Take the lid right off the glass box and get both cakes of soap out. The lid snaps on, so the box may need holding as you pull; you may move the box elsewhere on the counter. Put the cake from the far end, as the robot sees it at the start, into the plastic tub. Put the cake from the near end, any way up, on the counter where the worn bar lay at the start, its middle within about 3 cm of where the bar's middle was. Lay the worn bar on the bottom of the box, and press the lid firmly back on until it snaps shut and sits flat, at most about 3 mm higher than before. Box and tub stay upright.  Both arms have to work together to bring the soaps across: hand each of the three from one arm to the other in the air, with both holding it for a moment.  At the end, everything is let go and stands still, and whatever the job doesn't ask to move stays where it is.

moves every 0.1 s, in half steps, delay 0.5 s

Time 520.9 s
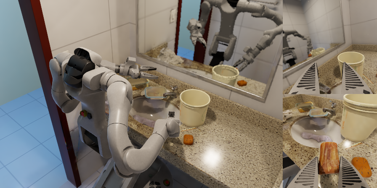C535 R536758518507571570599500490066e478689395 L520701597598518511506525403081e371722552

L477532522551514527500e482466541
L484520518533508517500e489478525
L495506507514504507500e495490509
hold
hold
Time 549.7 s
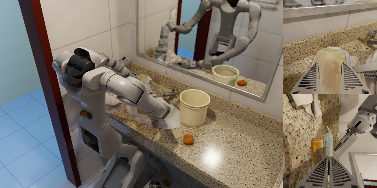C535 R492757656470514594496401513001e511711498 L487754673570564531541500409073e375707584

L496486495
L499482498
L500482500
L500486500
L500486500
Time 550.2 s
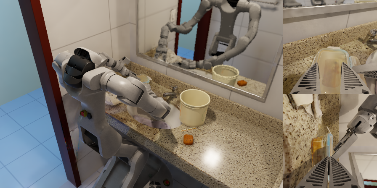C535 R492758656470514594496401513001e511711498 L487754673570564531541500409073e375707584

R500500500 L498486501
R500498500 L498484501
R500496500 L500486500
R502496499 L501486502
R503496500 L501488502
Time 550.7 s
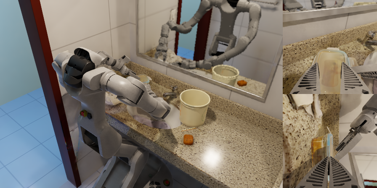C535 R492758656470514594496401513001e511711498 L487751672570564531541500409073e375706585

R506494501 L500488500
R506494501 L500488500
R505494503 L500490500
R505494503 L500490500
R504494502 L500490500
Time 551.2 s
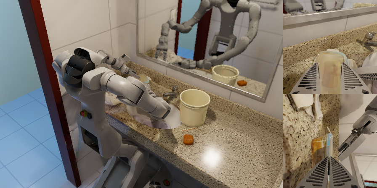C535 R491758655469514594496401514001e511711498 L487749672570565531541500409073e375706585

R504494502 L501490502
R504494502 L501490502
R504494502 L500492500
R501494502 L500494500
R501492502
